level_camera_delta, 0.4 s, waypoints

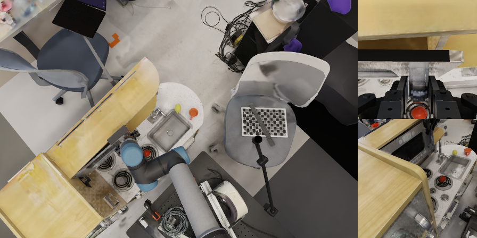R -252 1112 139, -29 90 31, 73 0 68, 19. Camera 1483, -1 98 21, 100 1 0

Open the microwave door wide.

R518501468500513500490
